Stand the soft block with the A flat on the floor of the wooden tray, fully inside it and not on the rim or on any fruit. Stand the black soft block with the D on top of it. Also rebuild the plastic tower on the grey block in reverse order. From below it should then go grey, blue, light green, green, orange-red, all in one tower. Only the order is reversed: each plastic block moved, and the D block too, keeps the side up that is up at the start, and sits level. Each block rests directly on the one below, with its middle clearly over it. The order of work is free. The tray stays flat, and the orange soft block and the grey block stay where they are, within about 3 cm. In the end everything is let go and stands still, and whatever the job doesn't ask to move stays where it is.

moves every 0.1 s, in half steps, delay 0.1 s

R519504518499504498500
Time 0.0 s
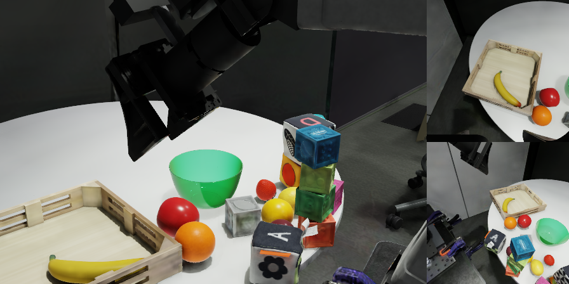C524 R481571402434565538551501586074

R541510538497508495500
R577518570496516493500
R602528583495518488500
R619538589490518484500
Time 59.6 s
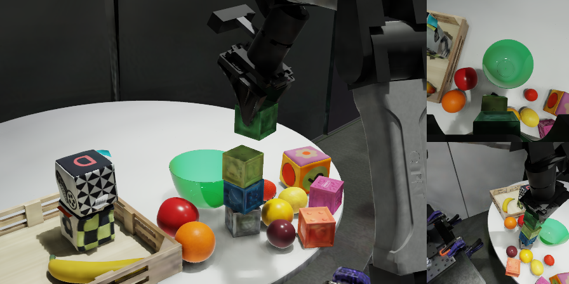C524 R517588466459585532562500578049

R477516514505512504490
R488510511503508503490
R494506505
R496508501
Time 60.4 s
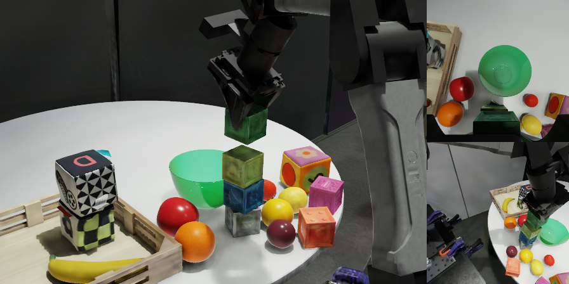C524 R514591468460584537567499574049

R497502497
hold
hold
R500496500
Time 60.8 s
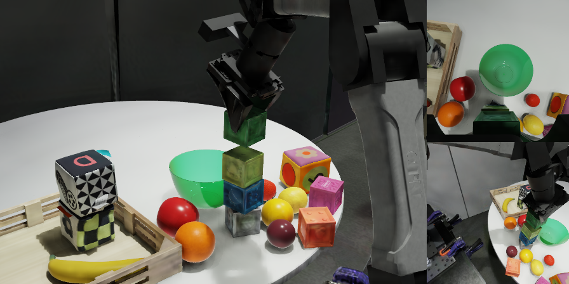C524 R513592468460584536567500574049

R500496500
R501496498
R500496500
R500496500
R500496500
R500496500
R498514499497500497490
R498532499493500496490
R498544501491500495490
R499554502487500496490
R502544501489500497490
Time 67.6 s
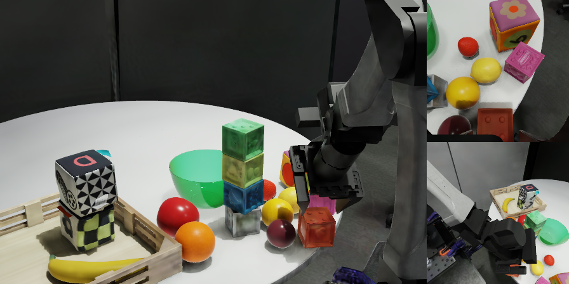C524 R547630457491577563599501513063

R497546518
R498526514
R497516510
R498510506
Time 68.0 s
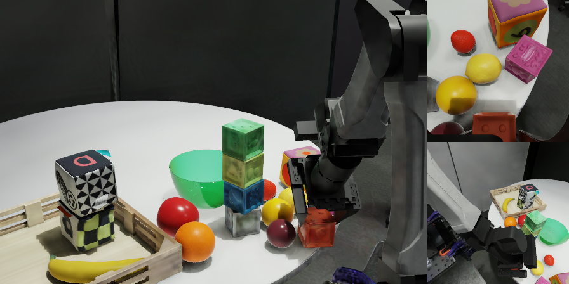C524 R547636459491577563599501513063

R498512501
R498514499
R499514498
R499514498
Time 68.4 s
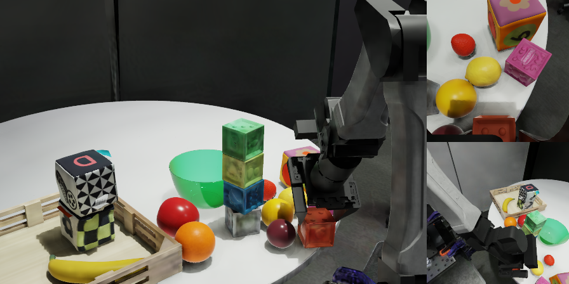C524 R547636460491576564599501513063

R499508498
hold
hold
hold
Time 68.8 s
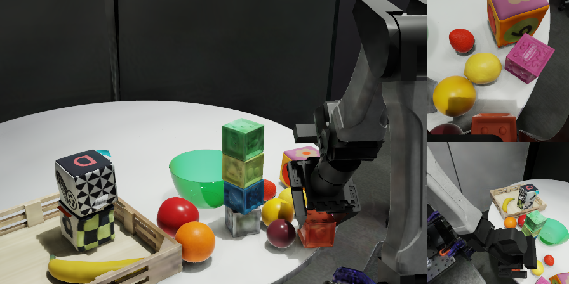C524 R547637459491577563599501513063

R499498502500500500477
R499498502500500500477
R499498502500500500487
R499498502500500500492
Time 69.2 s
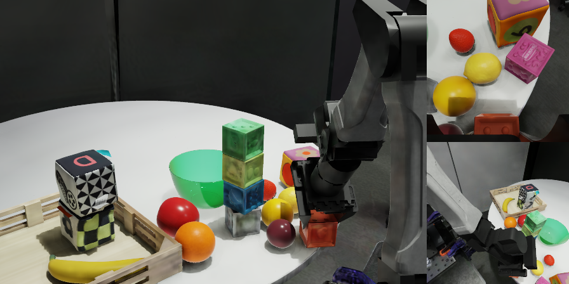C524 R547637459491577563599501513050

R499498502500500500492
R499498502500500500492
R499474502
R501450502
R501412502
R499374504
R498348506
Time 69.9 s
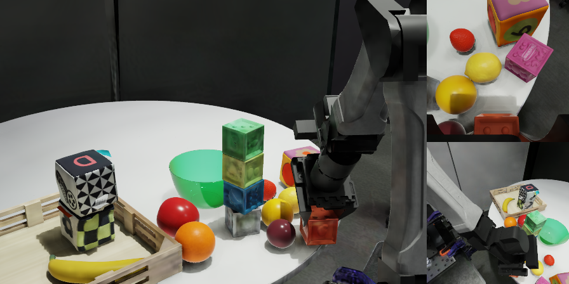C524 R547633459491579561599501513050

R499344502
R499358489
R499370477492498500490
R490372470490492499490
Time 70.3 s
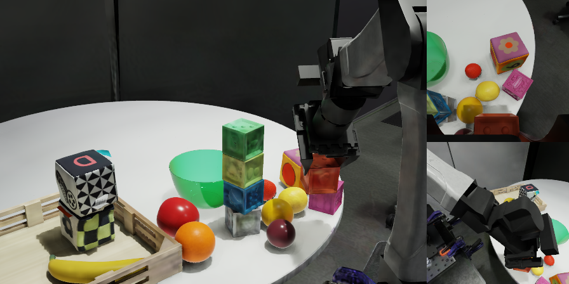C524 R547610464491575566599501513049

R482368469492488500490
R464360474494476498490
R443356474496464499490
R413364478499446498490
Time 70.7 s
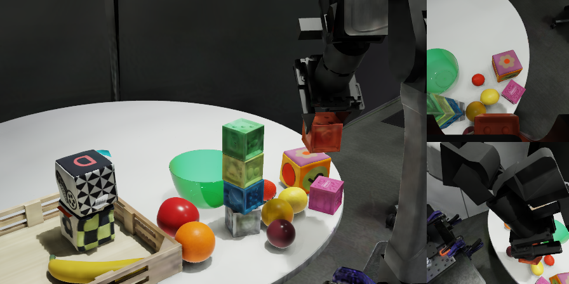C524 R546589466490575566599500515049

R391382479496432499490
R376444483492422498490
R371502484489416497490
R384550477485422493490
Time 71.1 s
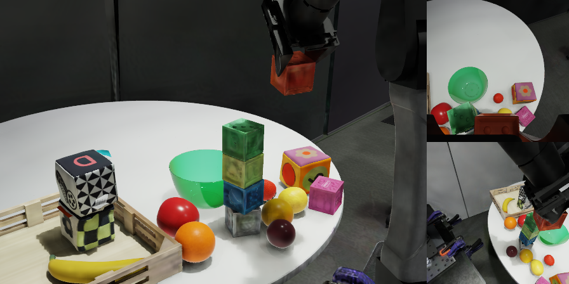C524 R531567470472569566591497542049

R400562480487428494490
R423542485494444498490
R440520492502456501490
R460498494505470504490
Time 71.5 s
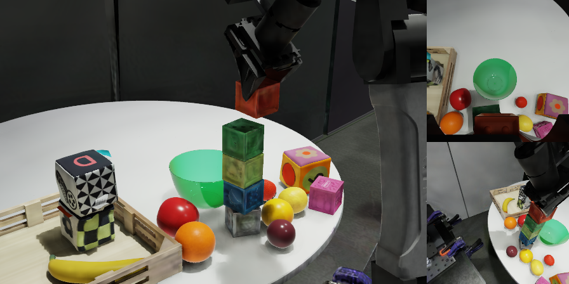C524 R518578468457575549574499567049

R471490493505478504490
R478488495505484504490
R480490496505488504490
R480490496503488503490
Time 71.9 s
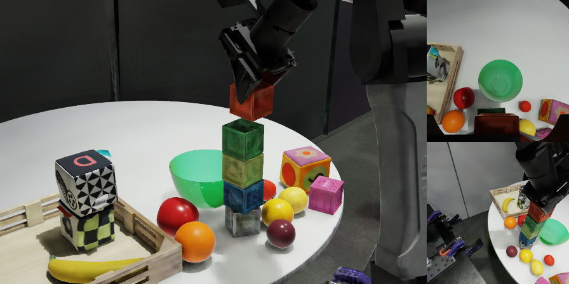C524 R516578468454575547570498572049

R480490496503490503490
R482490497503490503490
R488492498503494503490
R494494500
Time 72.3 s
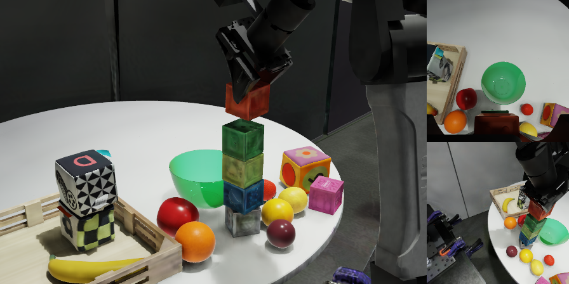C524 R514578467451574546567499574049

R499496502
R501496502
R501496502
R501496502
R501496502
R501496502
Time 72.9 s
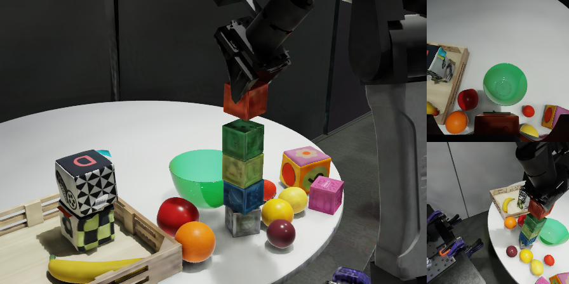C524 R513577467450574545566499575049

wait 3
R501516502494502498490
R503534505490502497490
R502546507489502497490
R501554509487502496490
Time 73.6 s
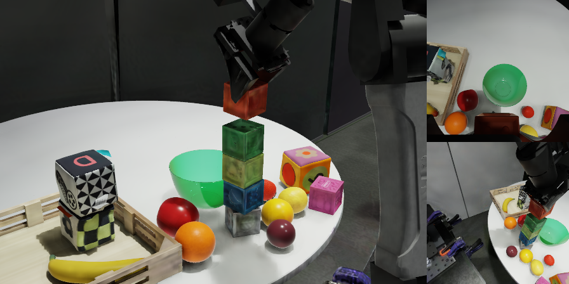C524 R513578468450574545566499575049

R502546507489502497490
R503534505490502497490
R503522503494502498490
R504518501
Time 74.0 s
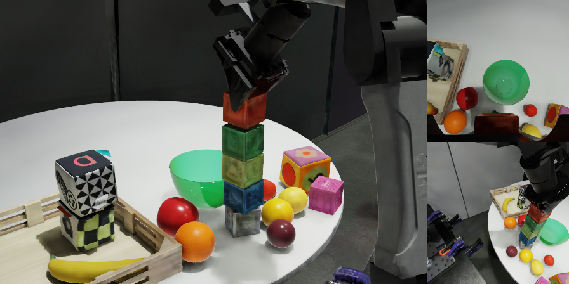C524 R513582468451576543566501575049

R503518503
R504518501
R504518501
R504514501
R504510501
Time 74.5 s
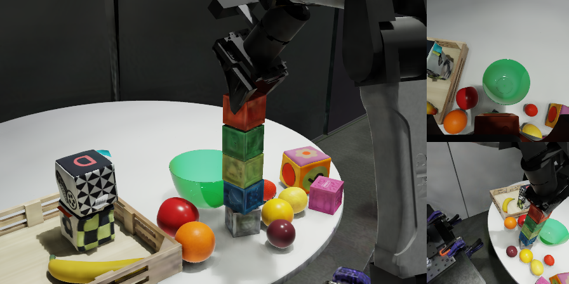C524 R513583469451576542566501575049

R504504501
R504504499
R502504499
hold
R501502498498500499526
R502502499498500499526
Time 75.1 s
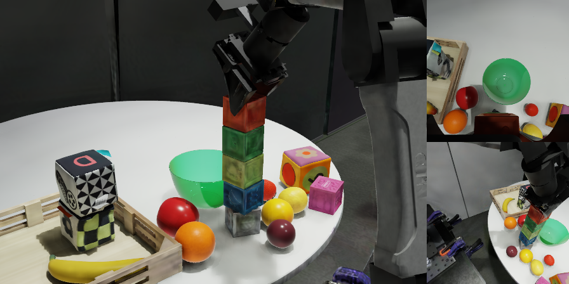C524 R513584469451577541566502575052

R502502499498500499520
hold
hold
hold
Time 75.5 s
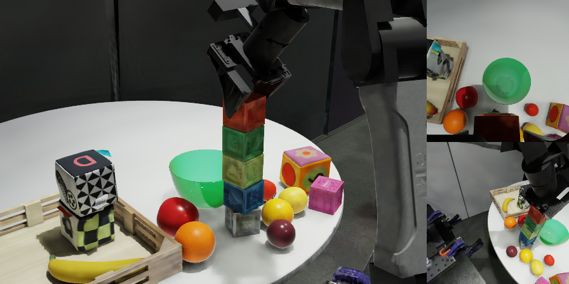C524 R513584469451577541566502575075

R502474492506500502500
R502448488511500503500
R509412476521500506500
R517376463529500509500
R540382445529500509500
R559408430521500506500
R559456436511498503500
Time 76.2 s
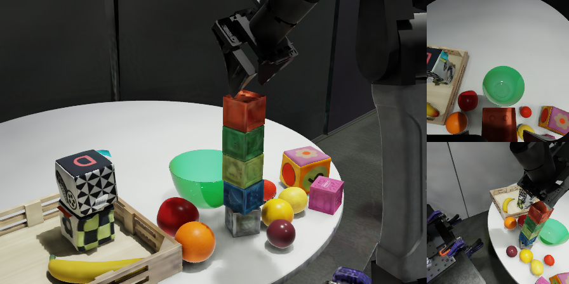C524 R517570463449570551567495574075

R546484451
R521498467500494500500
R506494475502494501500
R499486477502494501500
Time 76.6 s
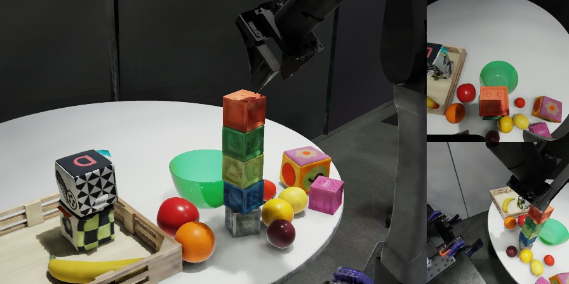C524 R523569460450569552568494573075

R499486477502494501500
R499486477504494501500
R501486477
R500486479
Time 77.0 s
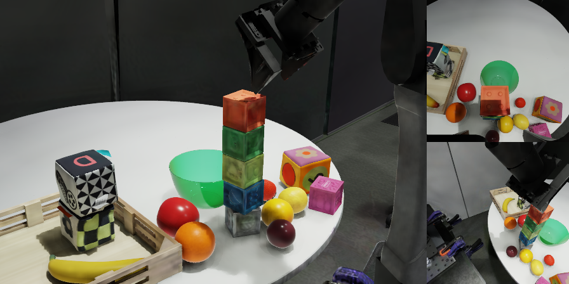C524 R523569459449569551567494574075

R500488487
R500496494
R499504496
R501508498
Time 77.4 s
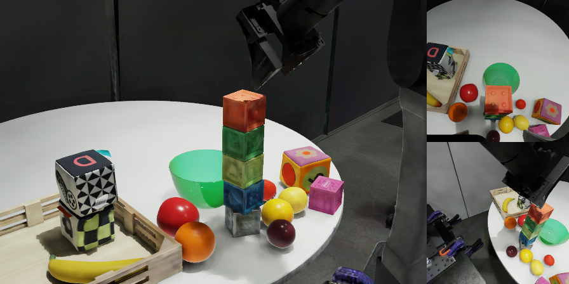C524 R523567458448568552566493575075

R501504498
hold
hold
hold
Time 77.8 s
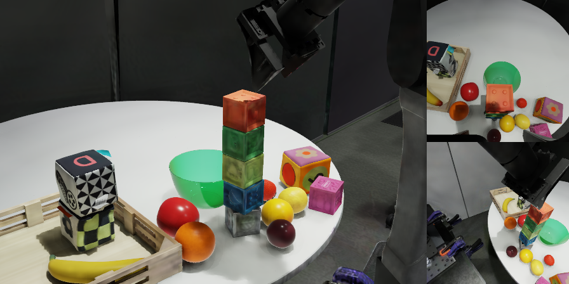C524 R523568457448568551566494575075

hold
hold
hold
hold
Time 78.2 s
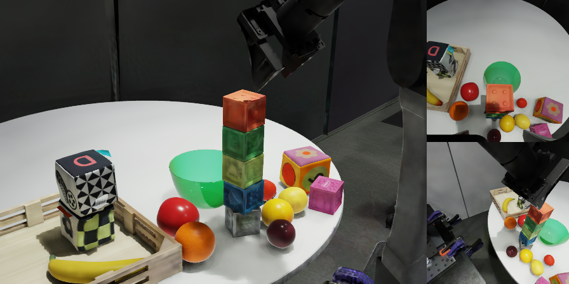C524 R523568457448568551566494575075

hold
hold
hold
hold
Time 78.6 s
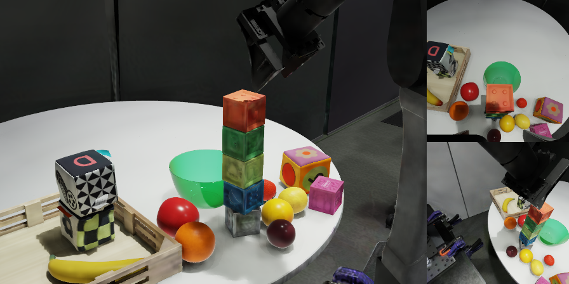C524 R523568457448568551566494575075

hold
hold
hold
hold
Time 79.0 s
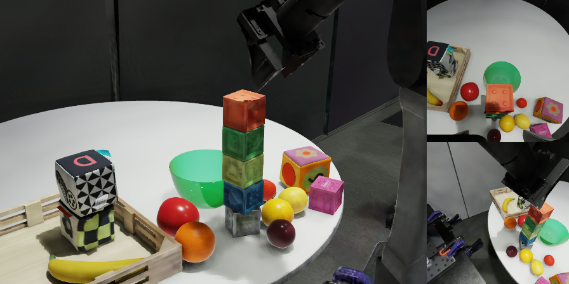C524 R523568457448568551566494575075

done
